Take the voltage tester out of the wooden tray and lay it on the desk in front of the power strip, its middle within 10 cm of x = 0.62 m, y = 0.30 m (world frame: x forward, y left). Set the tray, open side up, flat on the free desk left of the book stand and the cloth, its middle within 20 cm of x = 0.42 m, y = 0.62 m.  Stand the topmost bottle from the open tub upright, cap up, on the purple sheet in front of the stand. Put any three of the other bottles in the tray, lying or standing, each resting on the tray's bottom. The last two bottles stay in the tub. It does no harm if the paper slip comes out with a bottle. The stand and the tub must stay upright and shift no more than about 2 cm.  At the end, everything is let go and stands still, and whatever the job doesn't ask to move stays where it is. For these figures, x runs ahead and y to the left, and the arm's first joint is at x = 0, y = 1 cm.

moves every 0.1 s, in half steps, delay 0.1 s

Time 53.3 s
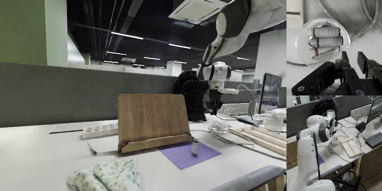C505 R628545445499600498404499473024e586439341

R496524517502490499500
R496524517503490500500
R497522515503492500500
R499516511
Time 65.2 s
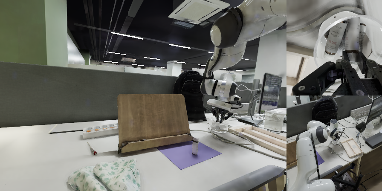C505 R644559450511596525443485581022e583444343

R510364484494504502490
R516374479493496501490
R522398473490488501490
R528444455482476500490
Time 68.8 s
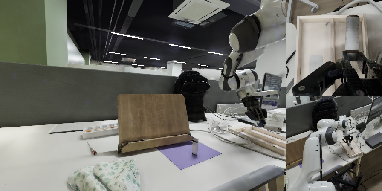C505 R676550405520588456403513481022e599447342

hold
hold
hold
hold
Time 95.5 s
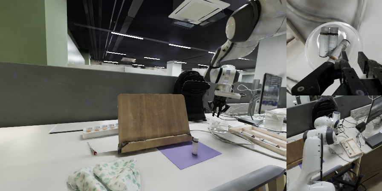C505 R635550449490599506407489534026e596443341

R503512510495506497500
R503512510495506497500
R505512509495506497500
R505508512496504495500
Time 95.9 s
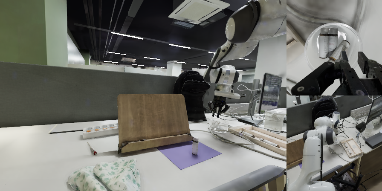C505 R635550448490599505407489536026e596444341

R504500517
R502492517
R502488514
R504488507
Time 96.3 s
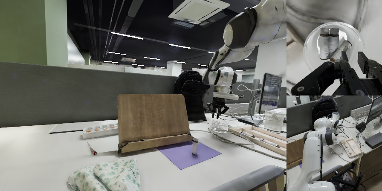C505 R635552450492600503408491537026e595447343

R503492500
R503498497
R500500494
R500502494
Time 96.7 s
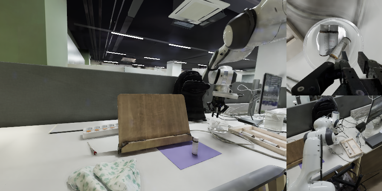C505 R635551451492600504408491537026e595448343

R500502494
R500502494
R500502494
R500500494
R499500496
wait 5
R501514502504498499500
R504532505507498499500
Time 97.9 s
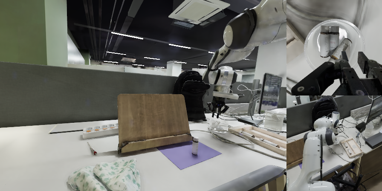C505 R635552450492600503408491537026e595448343

R501544504507496499500
R498548504506496500500
R498546507
R499542511
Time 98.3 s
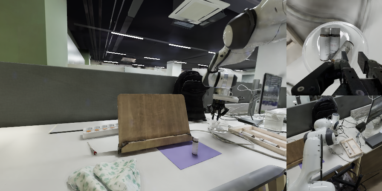C505 R635556449492600505408491537026e595448343

R500530513
R503528513
R505526515
R505524515
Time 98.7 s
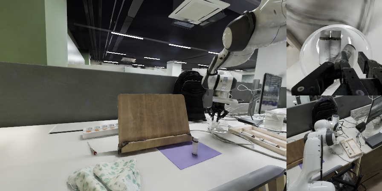C505 R634560449493600504407491537026e595450343

R503522513
R505522512
R502518509501498502500
R500516503
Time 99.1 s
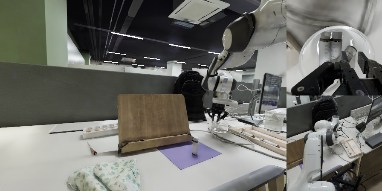C505 R635562449493600504407491537026e595451344

R501512504
R501510504
R501510507
R501510507
R501508507
R501508507
R501508507501498502481
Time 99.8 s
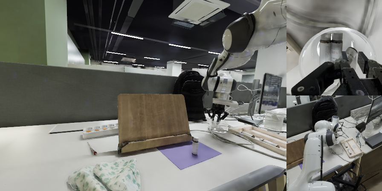C505 R634563448492600504407492537026e596451344

R501506507501498502481
R502504509501500502484
R501502510500500500494
R502500509
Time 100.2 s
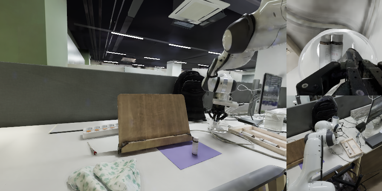C505 R634564448492600504407491536009e596452344

R500500506
hold
hold
hold
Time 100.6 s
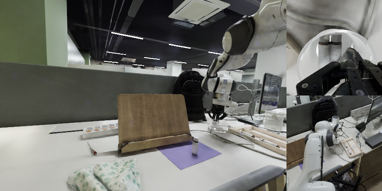C505 R635564449492600505407491536009e596453344

hold
hold
hold
hold
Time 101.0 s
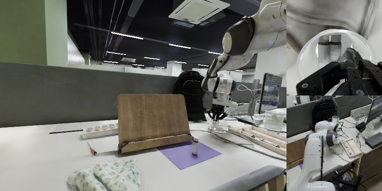C505 R634564449492600504407491536009e596453344

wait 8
R499486490497500500500
R497472481496500501500
R497458481
R497446484
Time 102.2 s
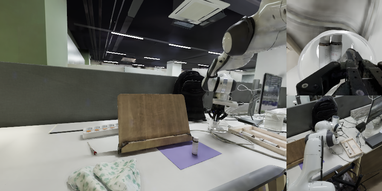C505 R635563449492600503407491536009e596453344

R496432483
R496426480
R495420475497500500500
R495416473
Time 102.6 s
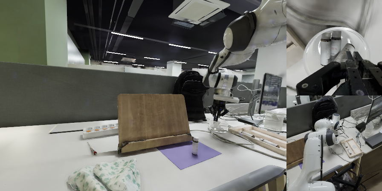C505 R635556448491600503407491537009e596449343

R486420475
R478424477
R450446482502498499500
R429468485505498496500
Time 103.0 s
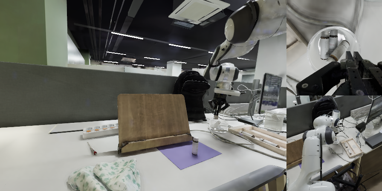C505 R634545448490599503408490537009e594443341

R409484480503498495500
R400492478503498495500
R398498474
R404502471
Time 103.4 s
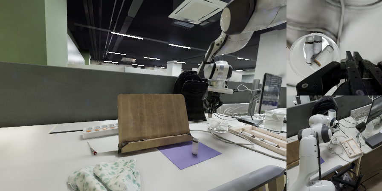C505 R622544448490599503408490537009e589437340

R428524477505498496500
R449546486507498496500
R472564492507498496500
R485568495507498496500
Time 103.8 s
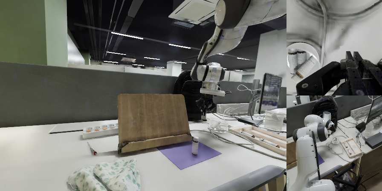C505 R611549446491600503407491537009e583435339

R493562501507498499500
R494554505507498499500
R494544508507498499500
R492536509507498502500
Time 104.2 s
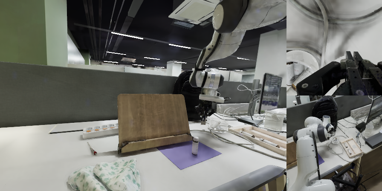C505 R610558445493600504407492537009e583438341

R491524511507498502500
R492520512507498502500
R492518515507498502500
R492516515508498503500
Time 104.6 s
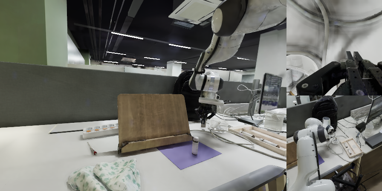C505 R610562444494600503407493537009e583440342

R491512511505498503500
R490508503503498503500
R490504503
R491502505
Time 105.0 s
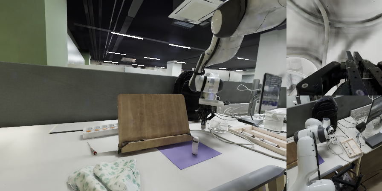C505 R610564443494600503407493537009e583440342

R491500505
R491500505
R491500505
R491500505
R491500505
R497498505
R498498504
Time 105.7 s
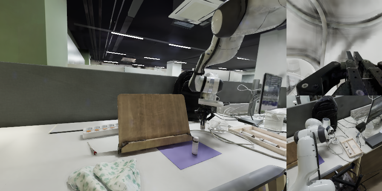C505 R609564444493600503407492537009e583441342

hold
hold
hold
R500498497
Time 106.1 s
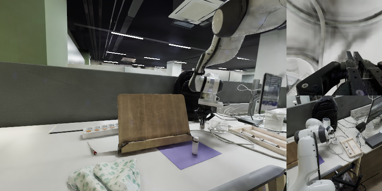C505 R609564444492600504407491537009e583441342

R502498496
R503498497
R502498496
R502498496
R502498496500500500520
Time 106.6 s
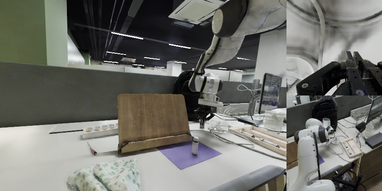C505 R609564444492600505407491536009e583441342

R502498496500500500520
R502498496500500500518
R502498496500500500509
R500496497
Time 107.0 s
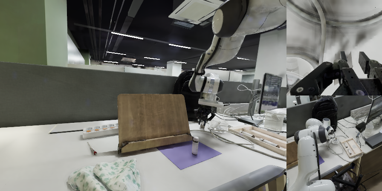C505 R609564444492600505407491536029e584440342

hold
hold
hold
hold
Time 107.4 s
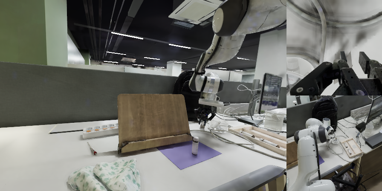C505 R609564444492600505407491536030e584440341

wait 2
R499476490494500500500
R499448480490500501500
R514430488497508503500
R531418497504516505500
R558430506512528505500
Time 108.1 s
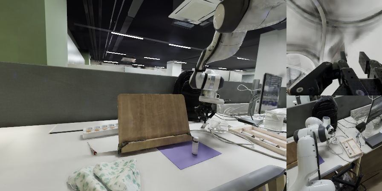C505 R610558444492600505407491536030e584437340

R576448512519538510500
R556472510515534508500
R559488510518536508500
R560494515519540510500
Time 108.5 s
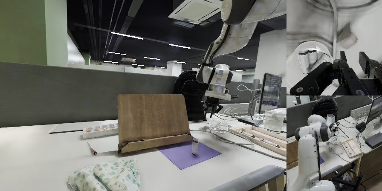C505 R620550446491599514412485546030e588432337

R568500518523546512500
R577502519523548515500
R556502513518536511500
R550506515516532513500
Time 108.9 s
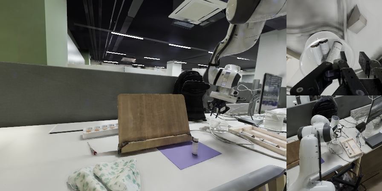C505 R632549447491596526423477559030e592431336

R543508519515530511500
R539510521515530511500
R534512518513524510500
R530514519512522508500
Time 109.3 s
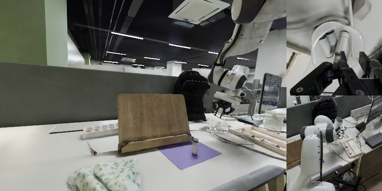C505 R639549448491594534431470566030e595432336

R526516518509520508500
R524516519508518506500
R523516517508516506500
R521516519508516506500
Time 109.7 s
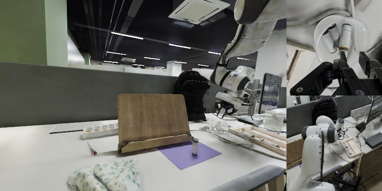C505 R643549448492592538437466570030e598432335

R521518519508516506500
R524518519508516506500
R518516518507514505500
R513516518505510506500
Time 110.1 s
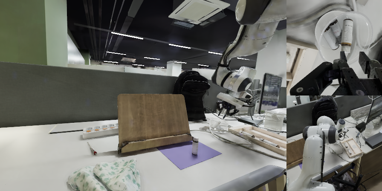C505 R646549449493591541441464572030e599432335

R508514519504508505500
R506514519504508505500
R506514519504506505500
R506514519504506505500
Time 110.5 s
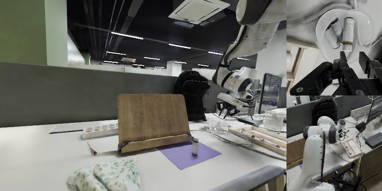C505 R646550449493591541442463573030e599433335

R506512519503506503500
R507508518
R506504513
R504502507
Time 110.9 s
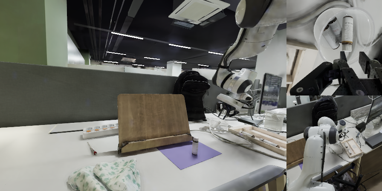C505 R647551450493590542444461573030e600435336

hold
hold
R500496497
R499498496
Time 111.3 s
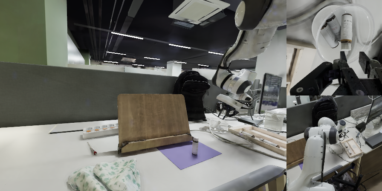C505 R647552451493590543445461574030e600436337

R499498496
R499498496
R499498496
R499498496
R499498496
R499498496
R497504500499504498500
R493510504499508496500
R488518505496512493500
R485528505493516492500
R485538505493514492500
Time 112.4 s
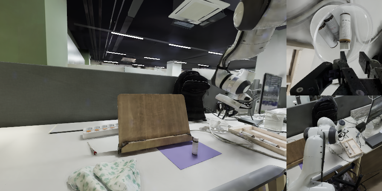C505 R646552452495590543448461576030e598436337

R490542503493510492500
R495544507496504493500
R501546510498502494500
R505534512
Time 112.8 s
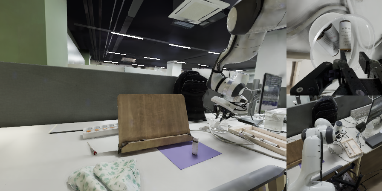C505 R643557452498591541452463580030e595439339

R505532515
R503530519
R502528517
R500528518
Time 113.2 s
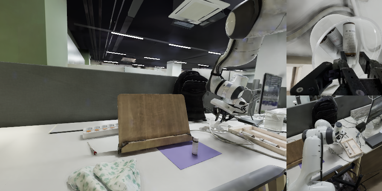C505 R643561452499592540452464580030e595442341

R500528518
R497526518
R496522511499500496500
R495520504496500498500
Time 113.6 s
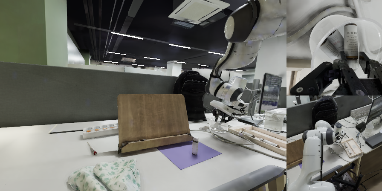C505 R643563453499592540452465580030e595444341

R497514503
R500510503
R503510503
R503508503
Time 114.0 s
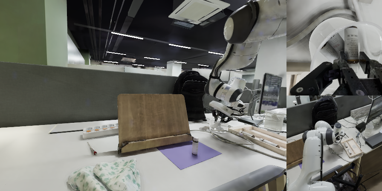C505 R643564453499592539453465581030e595445342

R501508504
R501508504
R500508503
R500506503499498498471
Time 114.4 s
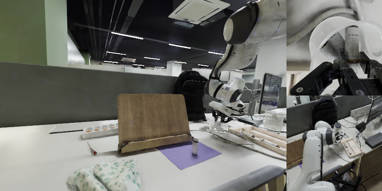C505 R643565453500592539452466581030e595445342

R500502500500498500471
R500500500500498500474
R499498498500500500478
R499498498500500500478
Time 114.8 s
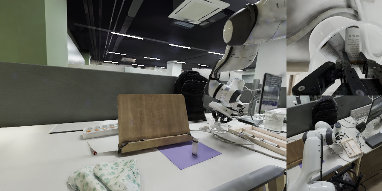C505 R643566454500592538451467581023e595446342

R499498498500500500478
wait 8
R498486489497500503490
R500474479494500502490
R500452476494500502490
R501434473494500502490
R497400469495500504490
R493374464495500504490
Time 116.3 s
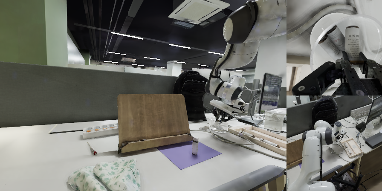C505 R644561453500593537451468581023e594443341

R506380461493494501490
R516396457492488499490
R534436444485476497490
R549470434479466494490
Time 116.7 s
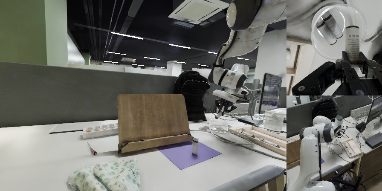C505 R647544451499594534447470580023e593434337

R559494428475458492490
R566504430472454492490
R567502434471452493490
R568502441471450493490
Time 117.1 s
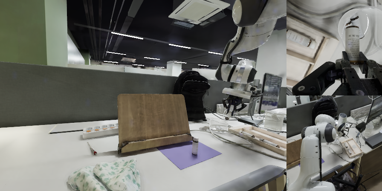C505 R655543440498598520433484572023e597432335

R571504450472450492490
R573510453472450492490
R574514455472450492490
R576516456472448492490
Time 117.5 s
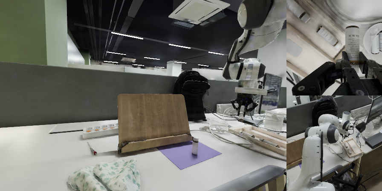C505 R665542429499600503418498557023e601433335

R576516456472448492490
R576514456471448493490
R576514456471448493490
R577514458471450493490
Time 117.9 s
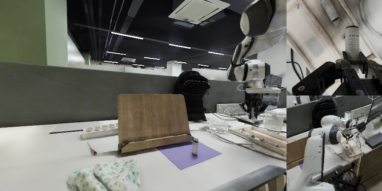C505 R674543420504599489408508539023e604437336

R577514458471450493490
R577514458471450493490
R554512474482462497490
R550512478483464499490
